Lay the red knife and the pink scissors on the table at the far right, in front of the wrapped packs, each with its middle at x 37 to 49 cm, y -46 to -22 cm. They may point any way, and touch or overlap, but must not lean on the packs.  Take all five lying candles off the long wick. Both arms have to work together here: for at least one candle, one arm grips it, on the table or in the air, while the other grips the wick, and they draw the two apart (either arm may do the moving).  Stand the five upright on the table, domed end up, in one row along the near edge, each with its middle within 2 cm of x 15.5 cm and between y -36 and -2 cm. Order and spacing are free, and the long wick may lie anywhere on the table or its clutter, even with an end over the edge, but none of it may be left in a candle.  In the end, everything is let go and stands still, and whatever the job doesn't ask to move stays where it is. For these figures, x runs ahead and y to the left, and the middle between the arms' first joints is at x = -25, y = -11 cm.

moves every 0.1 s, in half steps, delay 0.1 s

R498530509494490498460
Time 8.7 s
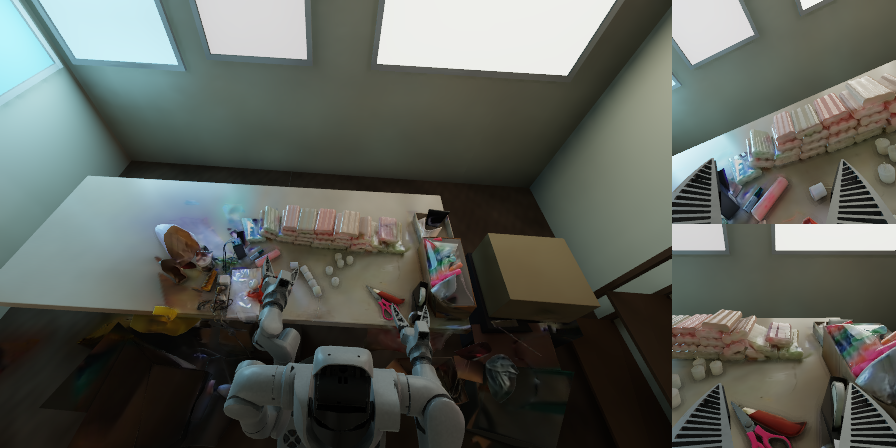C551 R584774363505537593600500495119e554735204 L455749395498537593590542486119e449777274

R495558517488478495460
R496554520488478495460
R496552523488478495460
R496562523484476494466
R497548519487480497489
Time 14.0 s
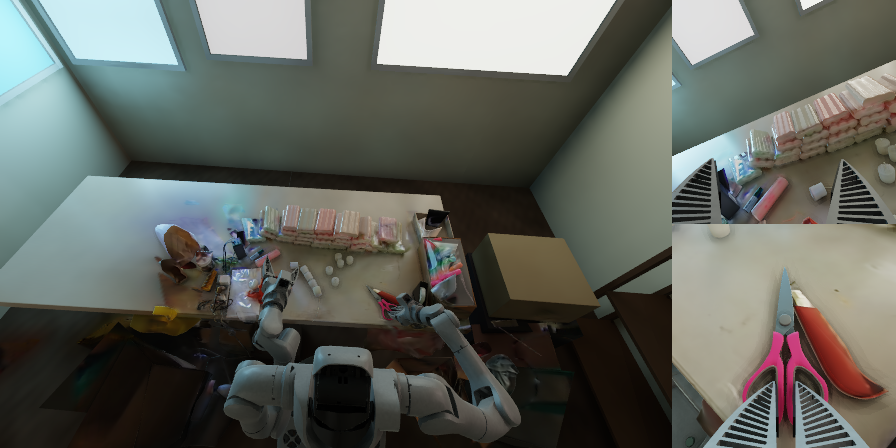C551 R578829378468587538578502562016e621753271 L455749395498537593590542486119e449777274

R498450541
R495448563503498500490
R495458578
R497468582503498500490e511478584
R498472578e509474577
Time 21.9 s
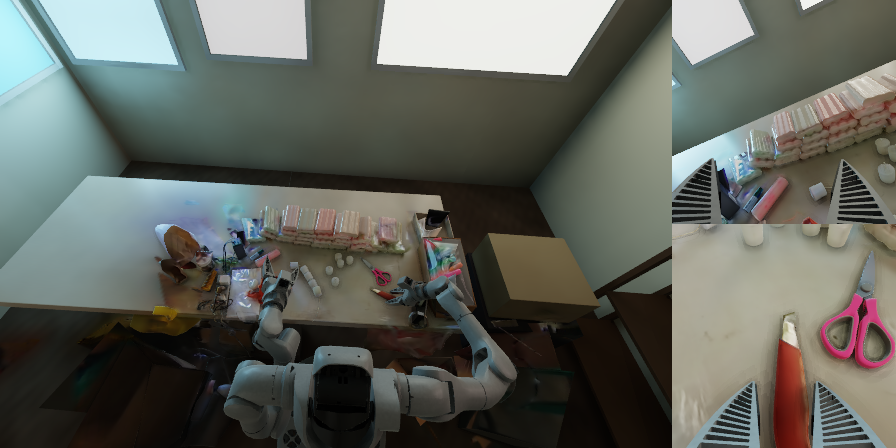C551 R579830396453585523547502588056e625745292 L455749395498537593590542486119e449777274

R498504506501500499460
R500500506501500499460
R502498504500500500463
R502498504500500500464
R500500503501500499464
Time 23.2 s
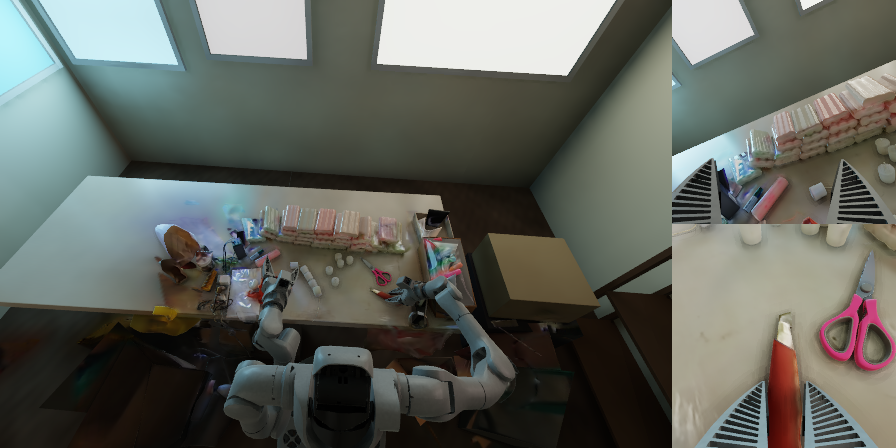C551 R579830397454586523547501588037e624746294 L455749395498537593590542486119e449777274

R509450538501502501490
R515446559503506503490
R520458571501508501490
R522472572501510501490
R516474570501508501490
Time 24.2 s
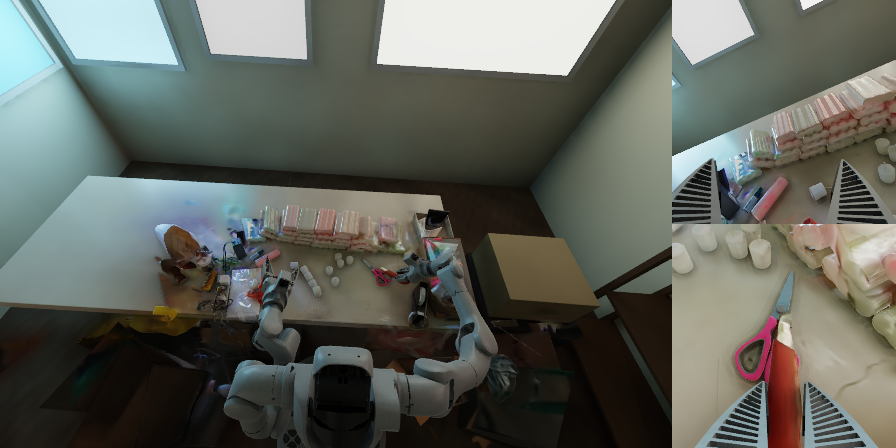C551 R590821425457586529558501581037e615744316 L455749395498537593590542486119e449777274

R508502560503506503490e469484553
R503506548501504501490e474484544
R505506542501504501490
R502506537
R500508530501502501490
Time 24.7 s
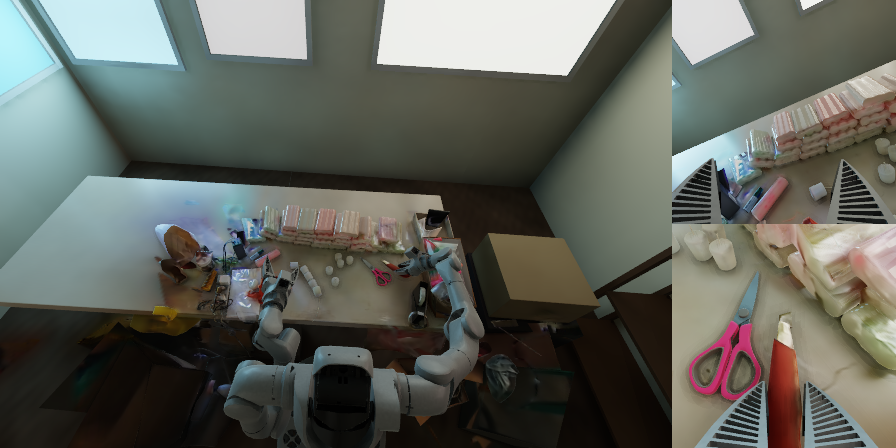C551 R594826435459586531562501579037e607742326 L455749395498537593590542486119e449777274

R494502519
R494504510
R498508509
R498508509
R495504509e499496504
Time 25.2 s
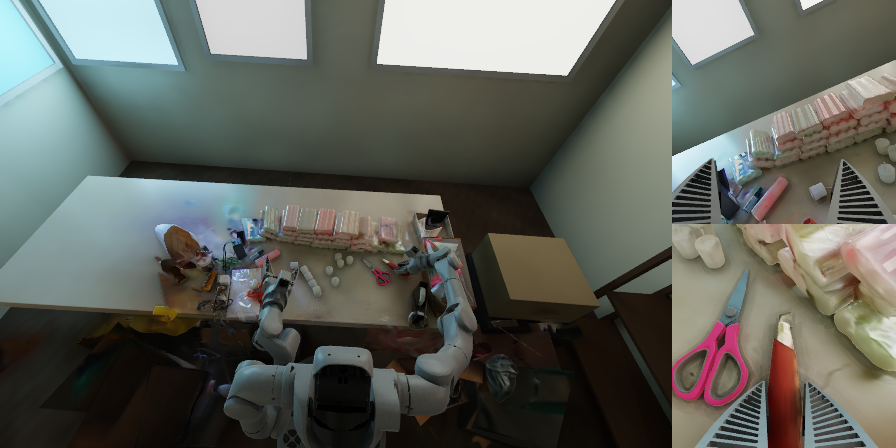C551 R594828438458585531563502578037e603741330 L455749395498537593590542486119e449777274

R496504507e500496503
R499498513
R496502510
R493500507
R495496506
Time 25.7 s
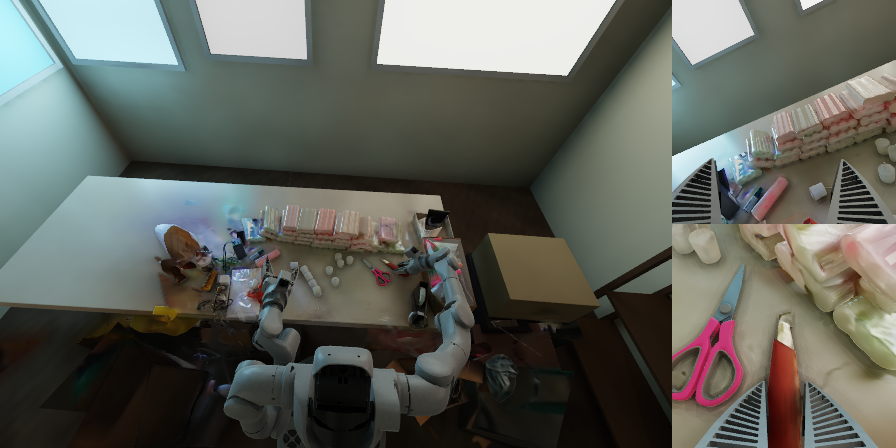C551 R594830438458585532563502578036e602741332 L455749395498537593590542486119e449777274

R495496503
R496496502
R496498502
hold
R496498502
R496496502
R497498500
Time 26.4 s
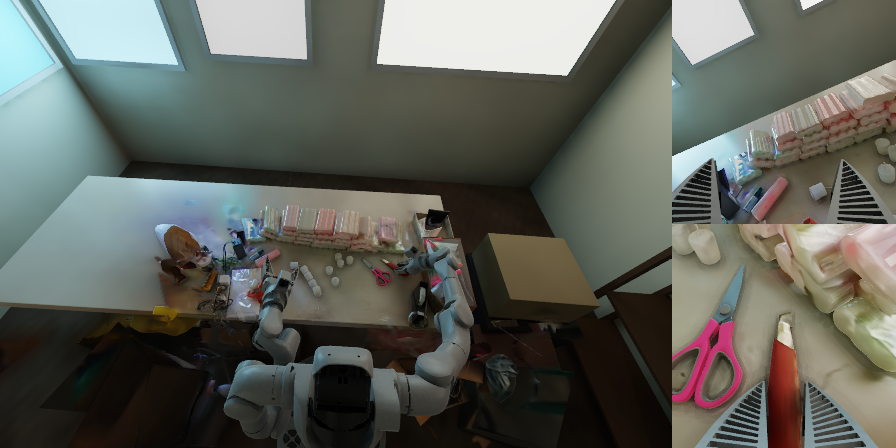C551 R593830439458585532562501578036e601740332 L455749395498537593590542486119e449777274

R500500500
hold
hold
hold
hold
R499498501501500501522 L503512497500508494460
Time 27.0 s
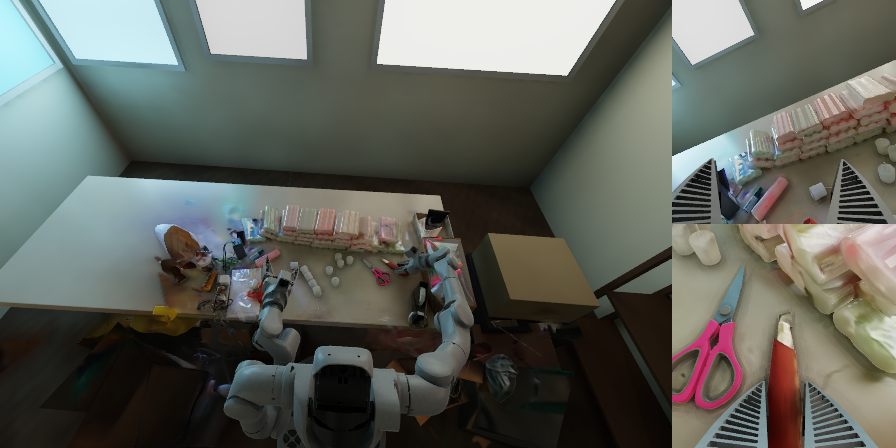C551 R594830439458585532562501578036e602741332 L455749395498537593590542486119e448776272

R499498501501500501522 L505524497498518487460
R501502499501500499520 L499528492496518489460e485488423
L499518492498510493482e529494440
R505488497 L504520493497512492492
R505476497 L505522494496518489500
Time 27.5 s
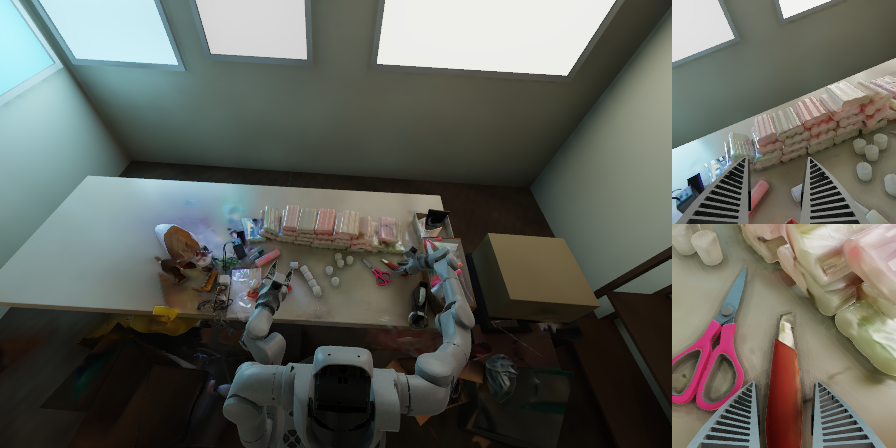C551 R593829439458585532562501578056e603741331 L456754395514538591590533472055e444775262

R505472494 L508526494495520488500
R504482496 L507520495495512490500
R502480494 L505514497495512493500e466494496
R501474493 L508514497495516490500e451492502
R504472490 L504520496492516491500
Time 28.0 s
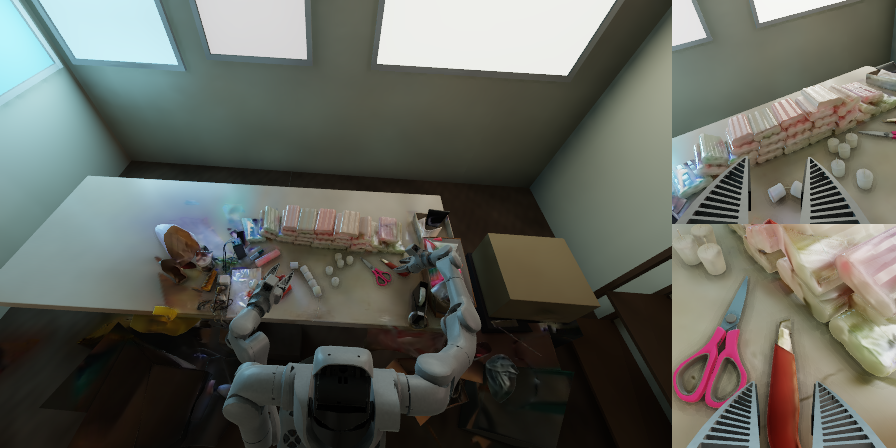C551 R594823438458585532562500578056e607740328 L458758393531539587588523458055e441773259

R504476490 L505516497494514492500
R502478489500502503500 L507512498494514492500
R501476487e534488477 L508510497490516491500e439488521
R503476484501502501500e538488472 L507510495490516491500e425482522
R511472491 L500510497491512495500
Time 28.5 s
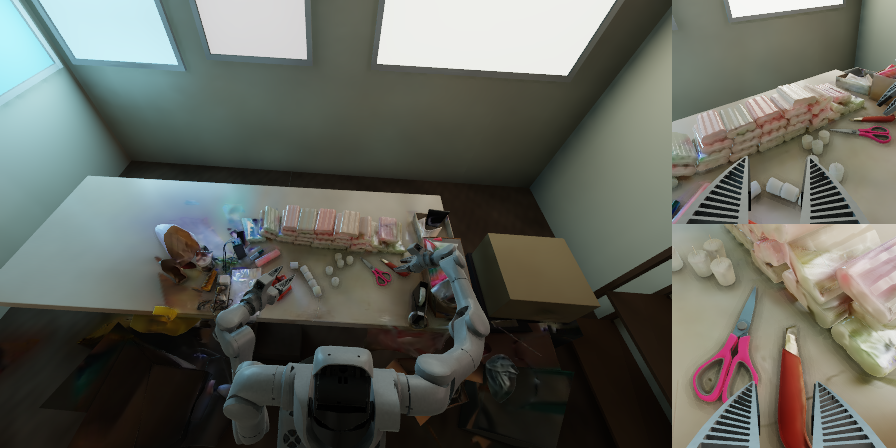C551 R594816436457584533563501578056e613738324 L459762392546543578583512445055e430771262

R505480483501502501500 L501510499488512495500
R499482477503502503500 L507506495485514492500
R500484476 L504506496485512492500
R500490476501502501500 L503506497488510495500
R497492476 L503504497487510494500
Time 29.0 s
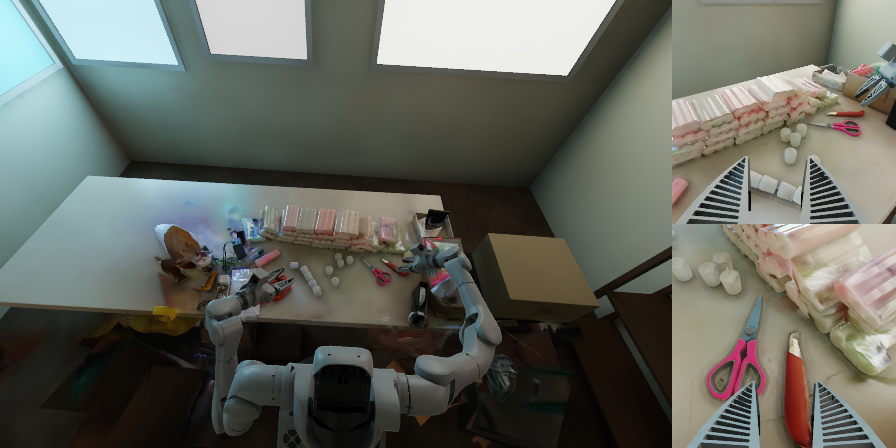C551 R594811432455582537564501577056e620737317 L461764391557547567576500436055e415765268

R497500468501502501500 L504502496484510494500
R494498465503502503500 L501500496483510495500
R495504466 L500500497486508495500
R495510466500502500500 L500500500484508497500
R492508469 L505500497481508497500e448448532
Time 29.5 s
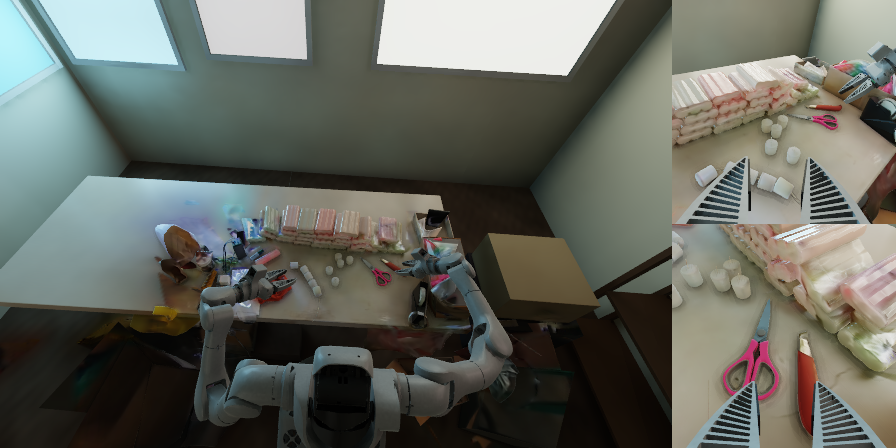C551 R592809426454579540566500575056e625737309 L462765389565553555570486430055e402755276

R491514465499500501500 L504498498481508497500
R491512471500500503500 L493502502483504501500
R495508482 L494506500475504502500
R498504490 L499508499466504502500
R497500497 L500510503462504504500e451348571
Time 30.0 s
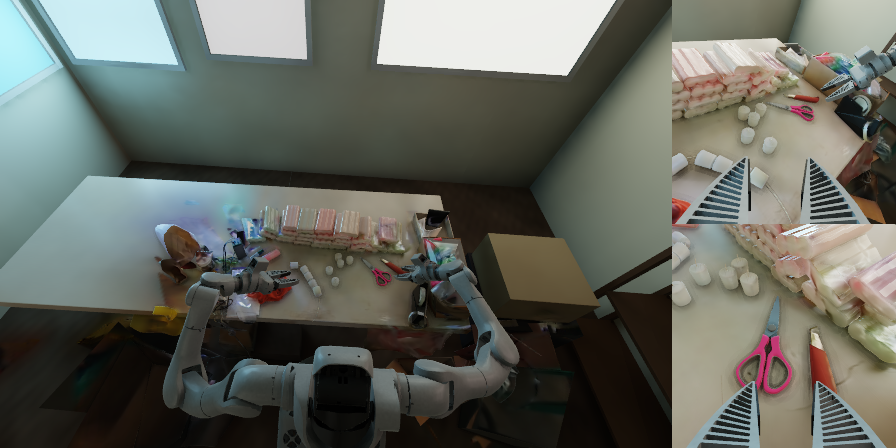C551 R591811421453579540566502575056e627737303 L467765387572559537563468430056e389733285

R497498497 L498508509461502505500e470350583
R497498497 L493508520465496509500
L495502527472492510500
L493488529486494509500e504424549
L492486533492492509500e505444539
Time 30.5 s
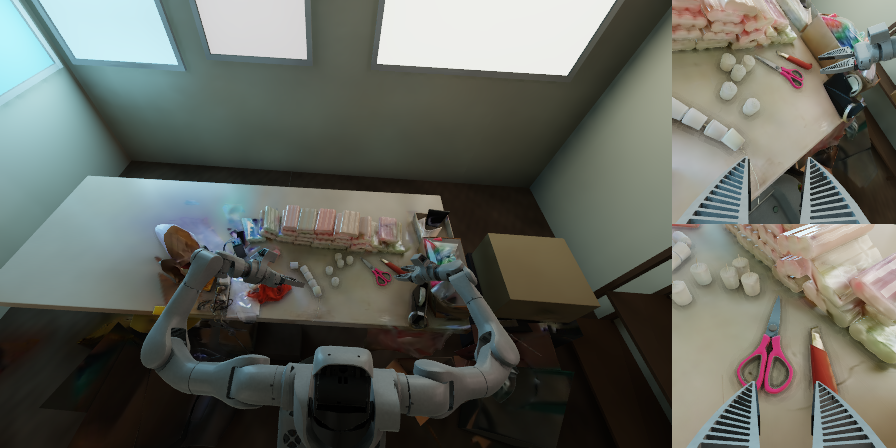C551 R590811421453579540566501575056e627737303 L470771387569571515565449444056e385707303

L503500527488490508500
L505498528488490508500
L503488527493494505500
Re496510499 L505490528498494506500
Re494510498 L510504519493492507500
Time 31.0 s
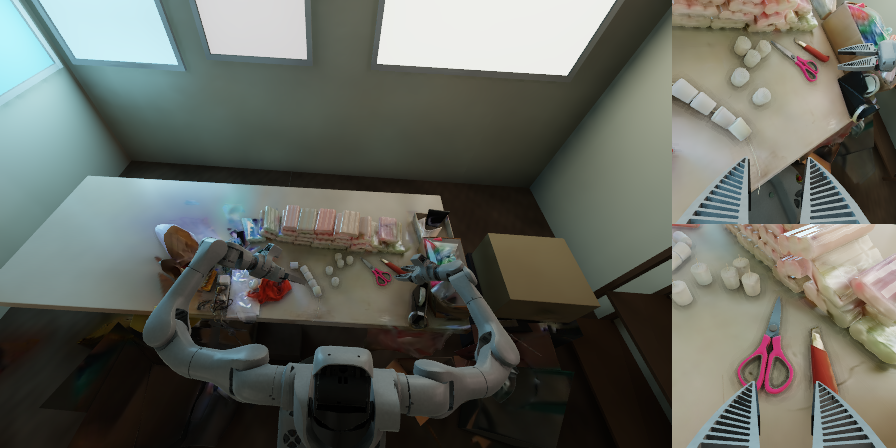C551 R591810422453578541566500575056e627737303 L472775389563577510572447455056e387699314

R498510493 L511514518491492508500
L510514519491492508500
L510506516493494505500
L508508518496492504500
L511518515492490506500e511484523
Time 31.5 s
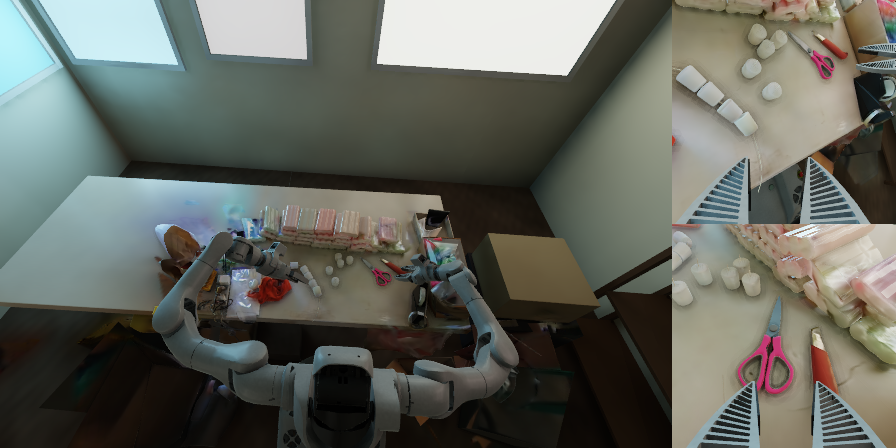C551 R590811421453579540566501575056e627738303 L474780392558581507578448465056e390699322

L511520515493490507500e513484528
L510506528496490507500
L511514518493490507500
L508510512496494504500
L508510512497494503500
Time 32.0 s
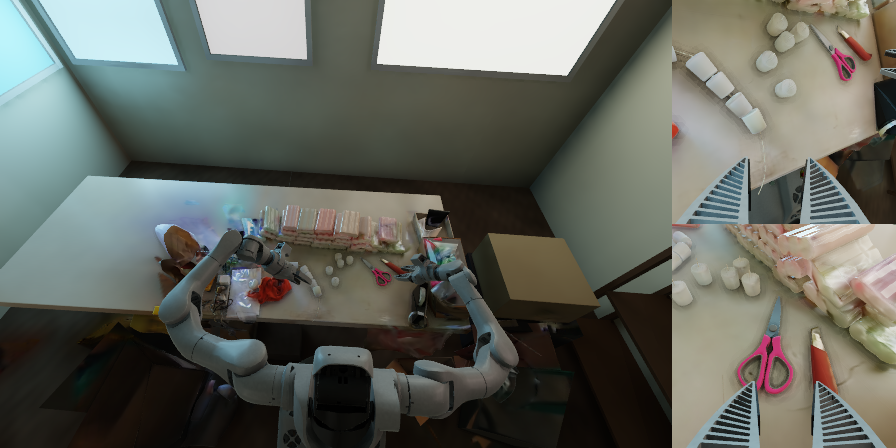C551 R590811421453579540566501575056e627738303 L476785394552585505583451475056e393697327

L508520509495492506500
L509524511493490507500
L512522513495490506500
L512524513495490506500e514488520
L510520509495492506500e513484519
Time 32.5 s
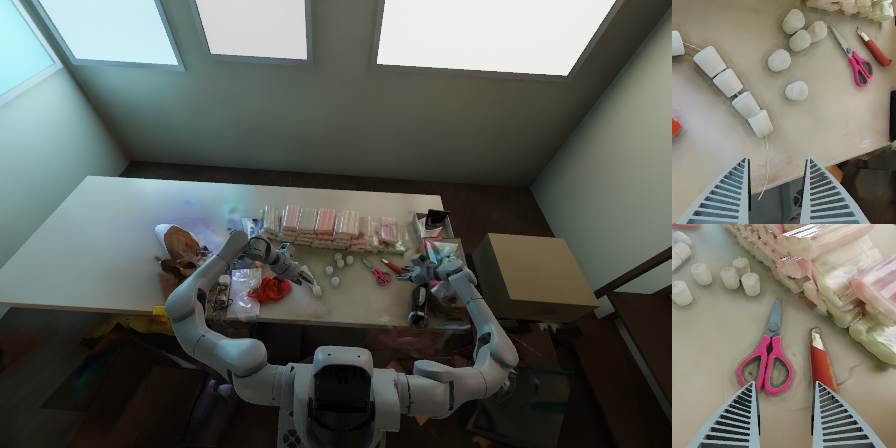C551 R590811421453579540566501575056e627738303 L478794395546589503588455485056e396698331

L511504521500492506500
L510516516498490506500
L510524509495490506500
L510526509496490507500
L510524509496490507500e518486522
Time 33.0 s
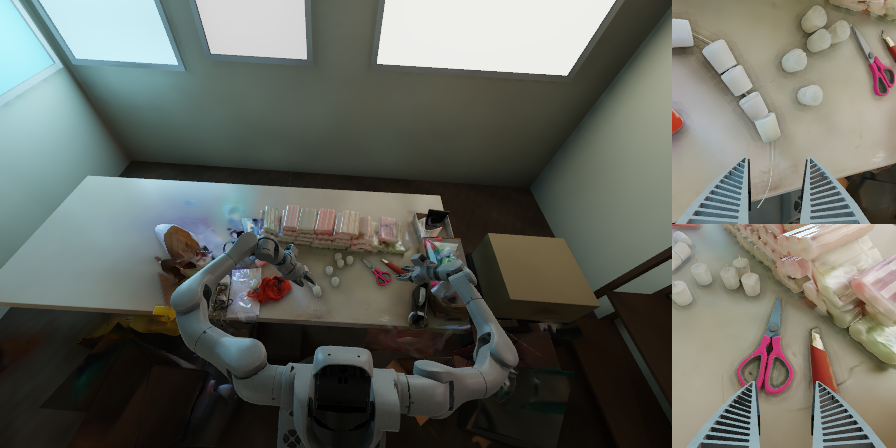C551 R590811421453579540566501575056e626738303 L480798399540591505591460494056e399697336

Re496510499 L510524506495490506500e521480524
Re494510498 L514508523499490504500
R494506495 L514514520498490506500
L509524511496490507500
L509524508496490507500
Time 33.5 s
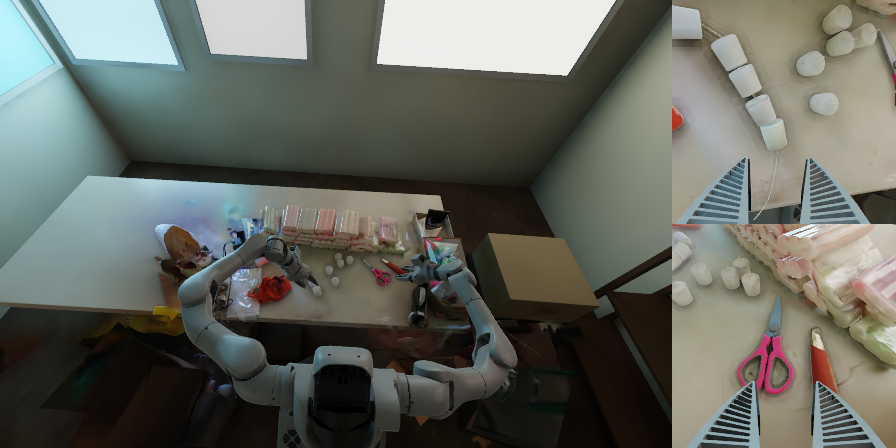C551 R590811421453579540566501575056e626739303 L482805401534594504594465504056e404696341

L509524505495490506500e522486520
L509524505496492504500e524480521
L511504521502492504500
L511506515500492503500
L506512505497494503500
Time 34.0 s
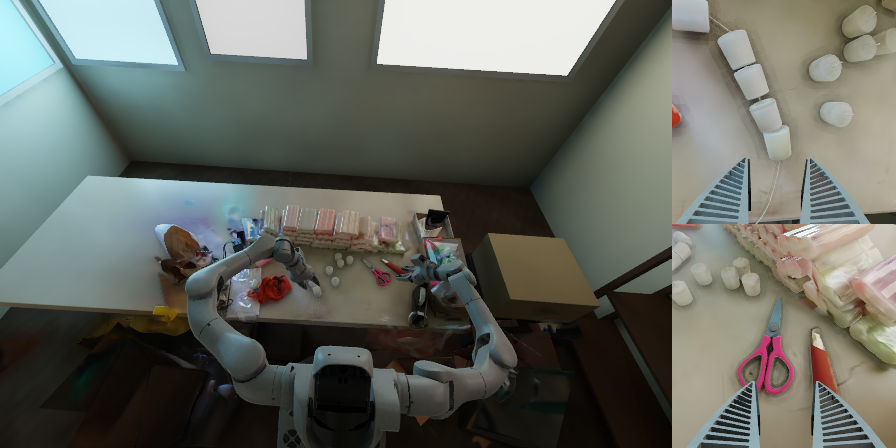C551 R590811421453579540566501575056e626739303 L484810402530595504595470512056e408694345

L503516503497494503500
L503516503499494504500e518486513
L504514501e519480514
L511496515501496501500
L509500511
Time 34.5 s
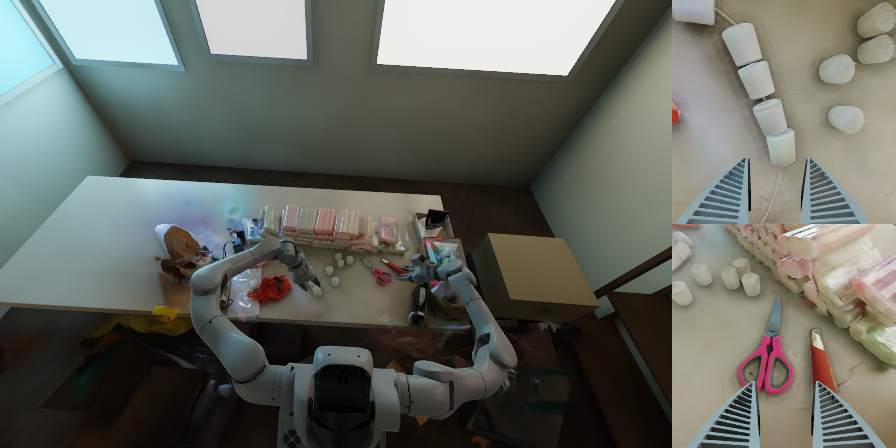C551 R590811421453579540566501575056e626739303 L485813403527596504595473516056e411693347

L502508504499496501500
L501510501
L500510500497496503500e515490510
L501508501e515486510
L508496512
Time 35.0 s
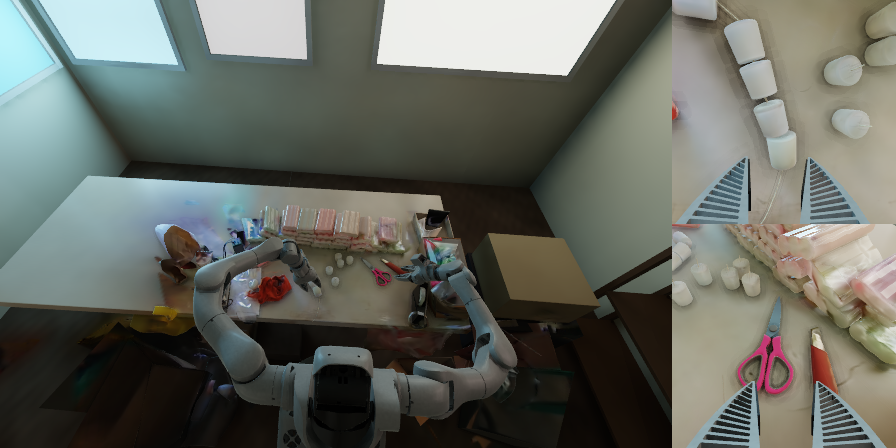C551 R590811421453579540566501575056e626739303 L485816403525597503595475519056e414692349

L505500507500498500500
L503506503
L501506501499496501500
L500506500
L501508499
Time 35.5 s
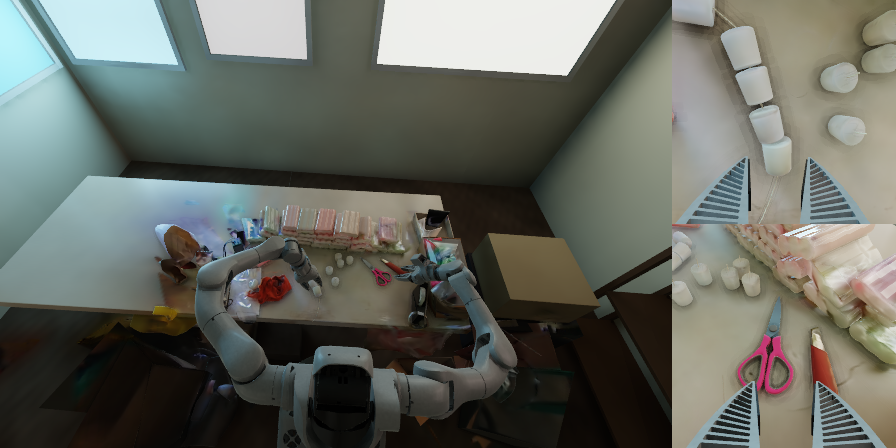C551 R590811421453579540566501575056e626739303 L486816404524597503595475521056e416692350

L501508499499498501500e510490506
L500508500e513488506
L506498511501498501500
L505500507
L501502501500498500500
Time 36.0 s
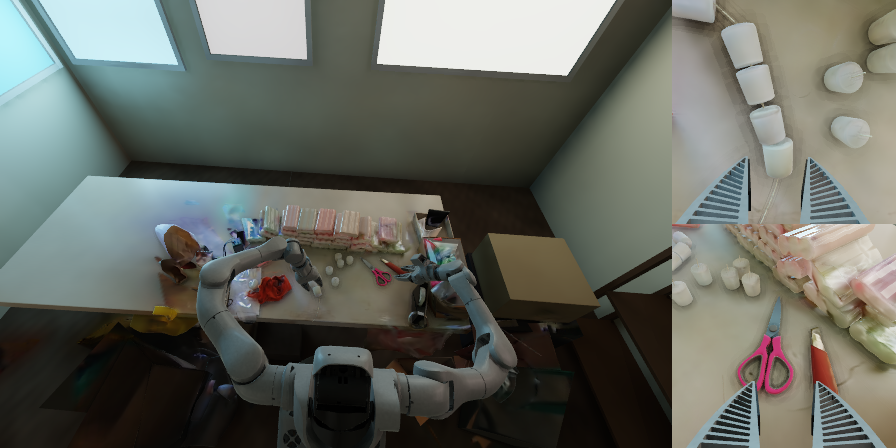C551 R590811421453579540566501575056e626739303 L486818404523597503595477522056e418691351

hold
hold
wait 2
L501510499497496503500
L504516498496494504500
L504518498496494504500
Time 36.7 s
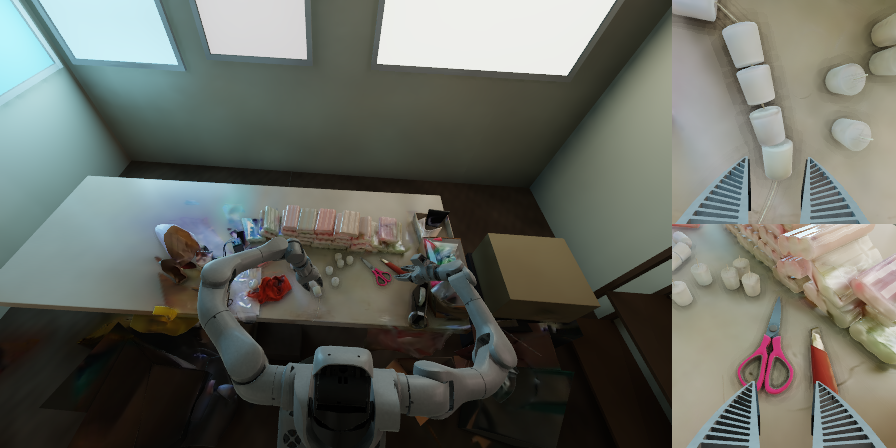C551 R590811421453579540566501575056e626739303 L486819404522598503594478525056e419691352

L504518498496494504500
L501516499496494504500
L501514499497496503500
L501514499497496503500
L501512499
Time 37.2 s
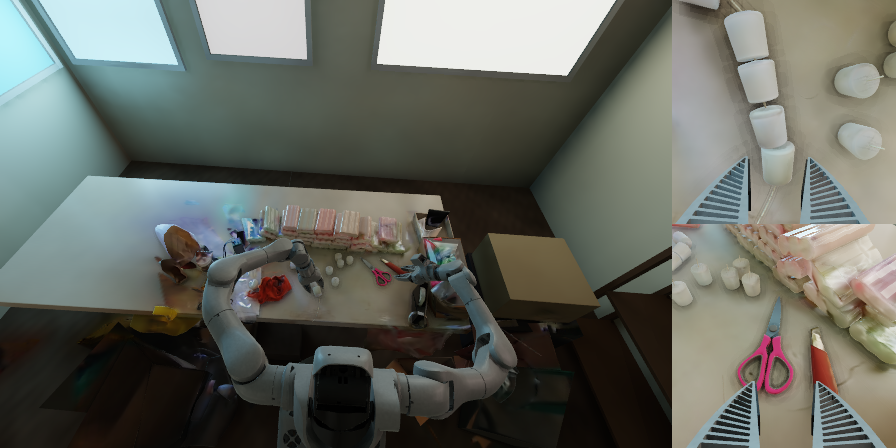C551 R590811421453579540566501575056e626739303 L487823404519598501594482530056e422693354

L503510500
L501510499
L500508500
L501508501
L500508503
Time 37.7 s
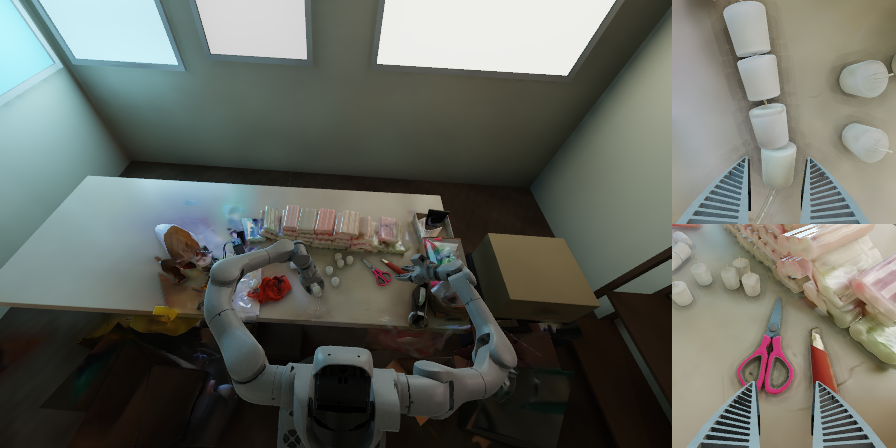C551 R590811421453579540566501575056e626739303 L488825403519598500594482530056e423694354

L500508503
L500506503
L500506503
L500508503
L500508503
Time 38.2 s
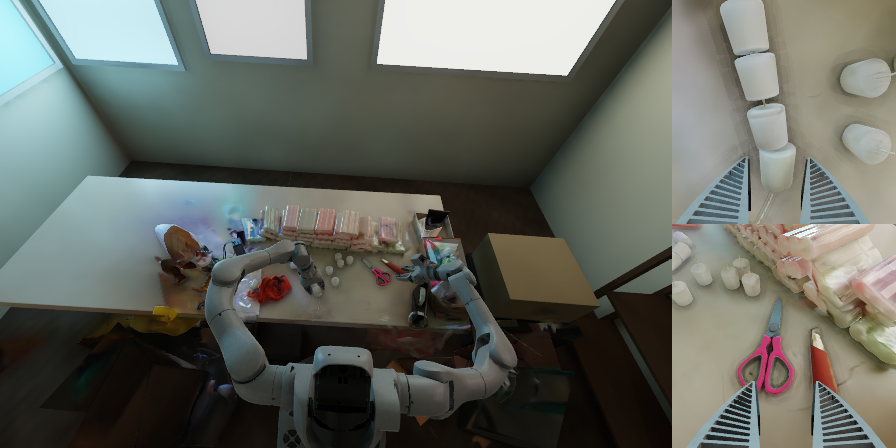C551 R590811421453579540566501575056e626739303 L488826403519598500594482530056e424695355

L499508501
L497506503
L500506503
L500506503
L500508503
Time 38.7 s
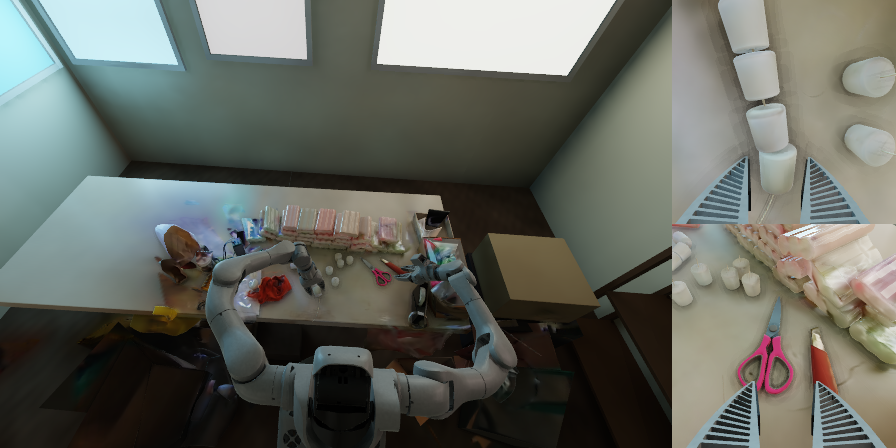C551 R590811421453579540566501575056e626739303 L489827403519598500594482530056e424696355

L499506504500500500495
L499502504500500500495
L500500500500500500490
L501500499500500500490
L500500500500500500490
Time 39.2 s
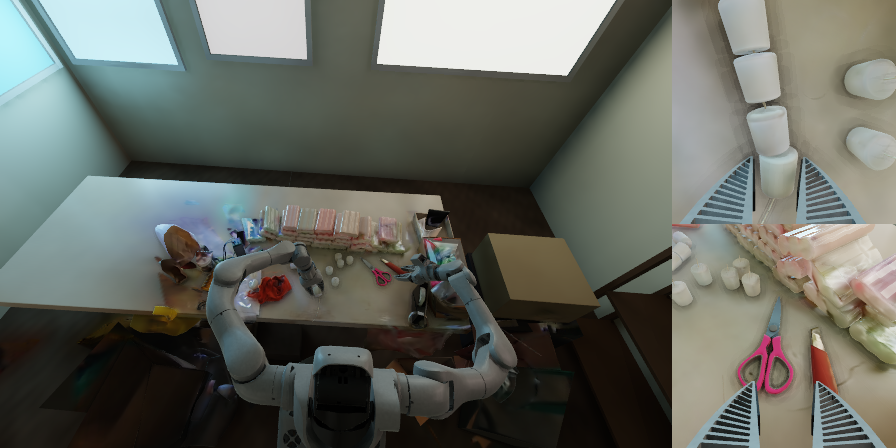C551 R590811421453579540566501575056e626739303 L488828404519598500594482531041e425696355

L500500500500500500490
L500500500500500500490
L500500500500500500490
L500500500500500500495
L500500500500500500495
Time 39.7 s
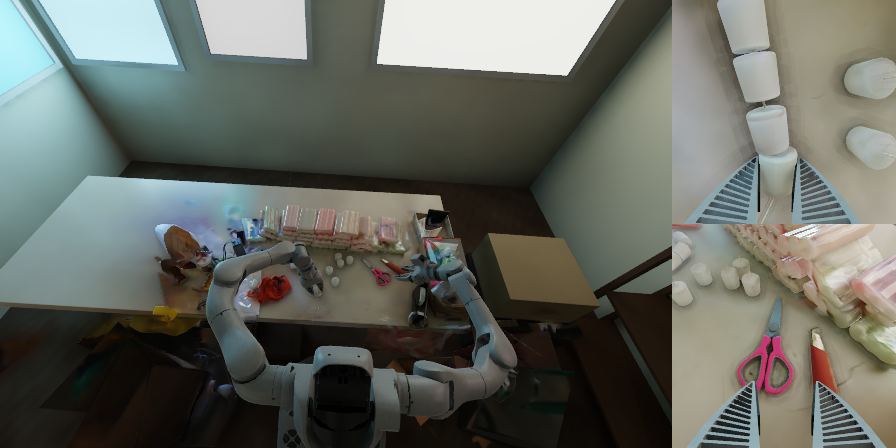C551 R590811421453579540566501575056e626739303 L488828404519598500594482531035e425696355

L500500500500500500495
L500500500500500500505
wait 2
L504500490
L507498480
L510496474501498496500
L508496475501494493500
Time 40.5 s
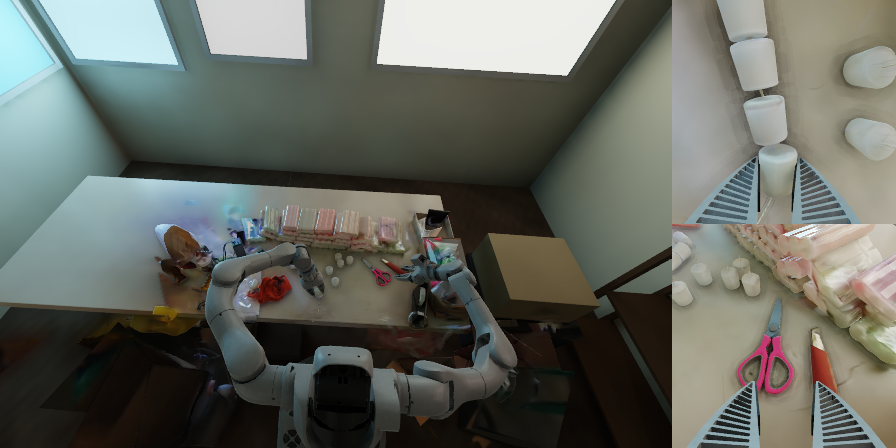C551 R590811421453579540566501575056e626739303 L490828400520598500593481531035e422696354

L510496477502490491500
L510494477502490491500
L505496483501494493500
L508498485502492491500e469514481
L514498481504490490500e465518477
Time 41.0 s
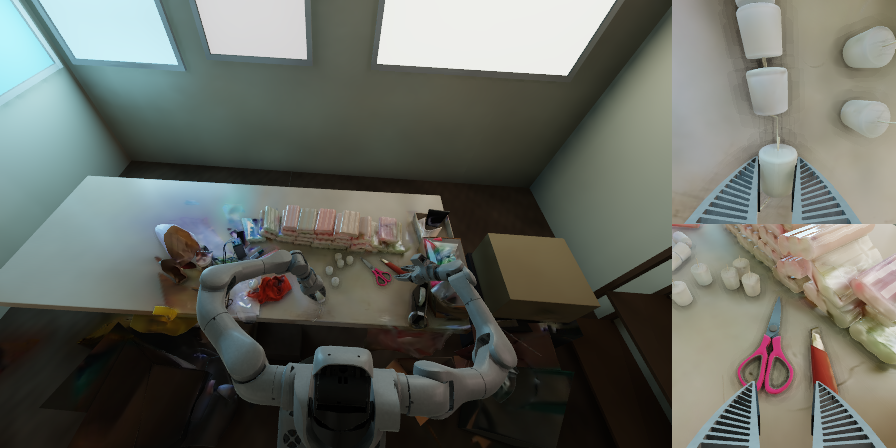C551 R590811421453579540566501575056e626739303 L493826395528596503589473537035e415696350

L515500474501490490500
L517496478501490490500
L517494483502490489500
L519494482502490489500
L519496482502490489500
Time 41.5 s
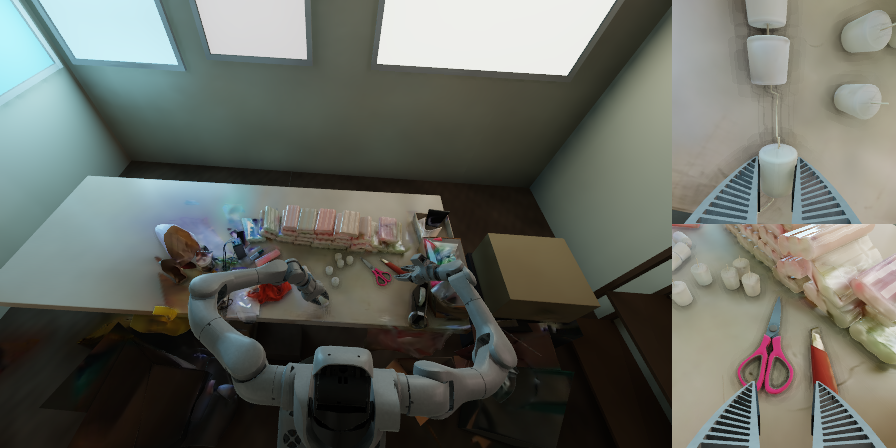C551 R590811421453579540566501575056e626739303 L498825389536593507582464545035e408699344

L519496482502490489500e471526472
L519496482502490489500e471528469
L514506472498490490500
L517502478501494493500
L520496483504496493500
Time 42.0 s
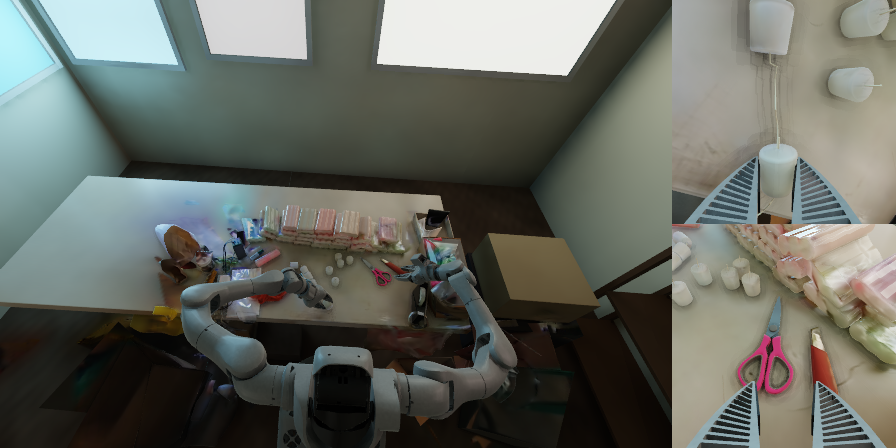C551 R590811421453579540566501575056e626739303 L503824385544589512575456550035e402704339

L522494482505498491500
L520496480504498493500e486522480
L522498482504496493500e487526481
L511508478
L513502482503500497500
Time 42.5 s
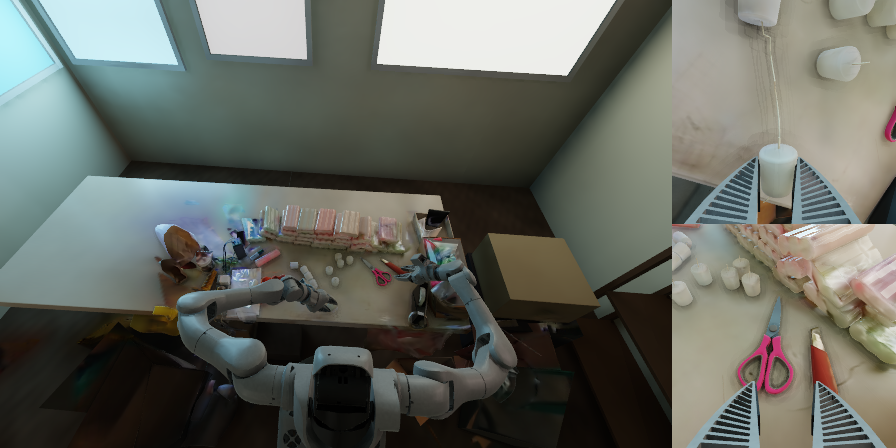C551 R590811421453579540566501575056e626739303 L508823380549586516571450550035e400707335

L519496487507502495500
L523496480505500494500
L523496480504500496500
L523496480505500494500
L516498488e495518488
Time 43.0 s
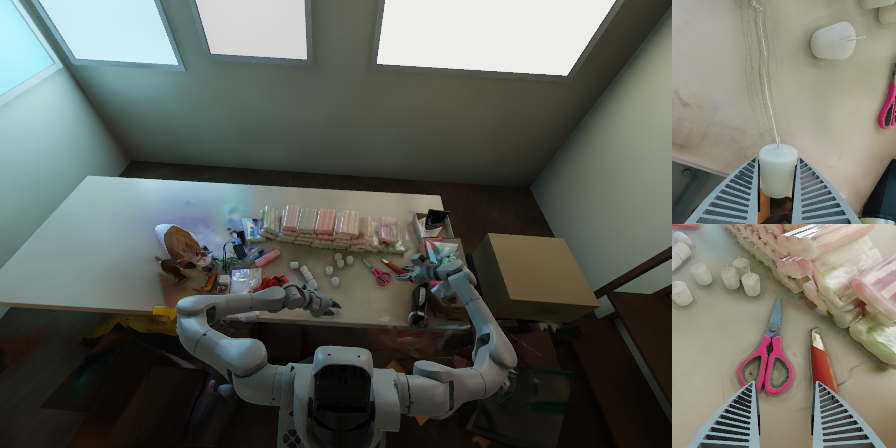C551 R590811421453579540566501575056e626739303 L513822377553582520568444547035e399709334

L513500485503500497500e495518488
L517502478503502497500
L521498476504502496500
L523496480505500494500
L523496480505500494500
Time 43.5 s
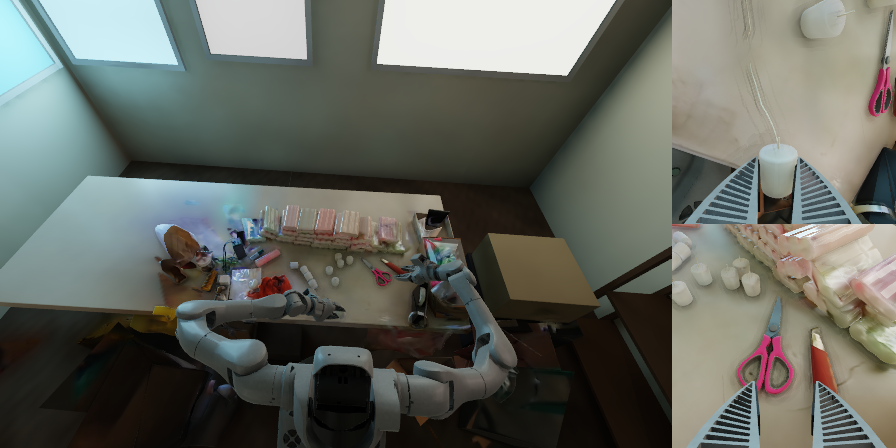C551 R590811421453579540566501575056e626739303 L518821373557579522566440545035e398713332

L516498485
L515498489517506502500
L518498489530512505500
L524496481532512507500
L525496484533512508500
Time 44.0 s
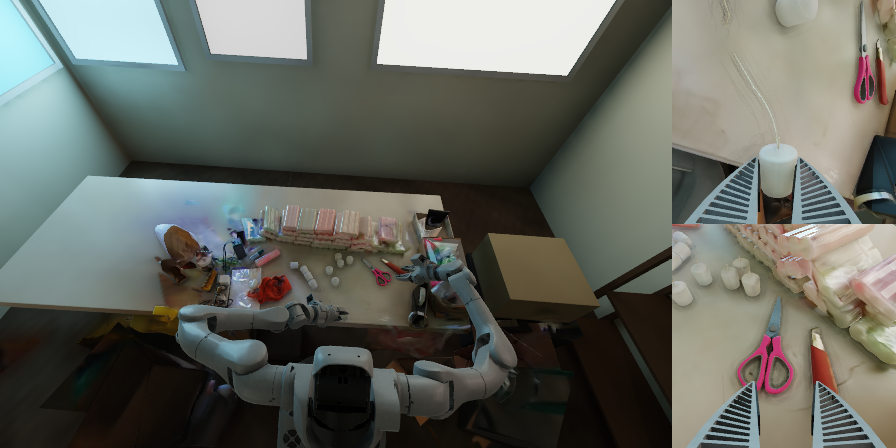C551 R590811421453579540566501575056e626739303 L522821370556576534571435528035e400719332

L529496485532514507500
L528498487532512507500
L528498493533512508500e521552494
L528498493532512507500e522552493
L524506491530512508500
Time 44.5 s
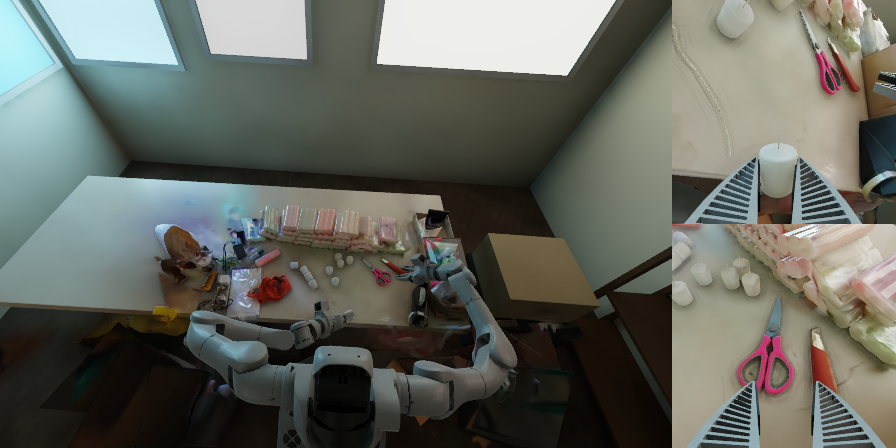C551 R590811421453579540566501575056e626739303 L528819369556566550577436498035e405729332

L522504496532512509500
L526502501533512508500
L524502503533514508500
L523502504533514508500
L522502506533512508500
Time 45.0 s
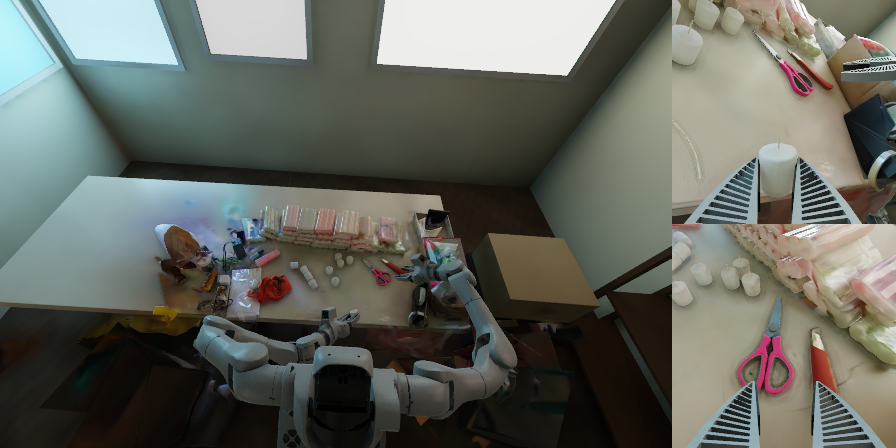C551 R590811421453579540566501575056e626739303 L534818370559552562579447470035e411739332

L522504506532512509500e519536485
L523502507533512508500e516534482
L520510502532512509500
L520508504532512509500
L520504507532512509500
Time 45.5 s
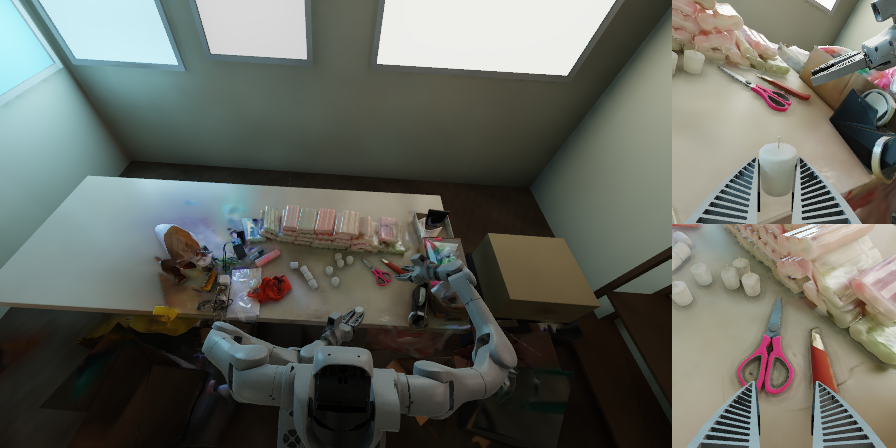C551 R590811421453579540566501575056e626739303 L540818372563536569578466447035e416747329

L519504506529512507500
L513504503520508504500e505520483
L513508501517508505500e503522479
L510518495520508507500
L510516498522508506500
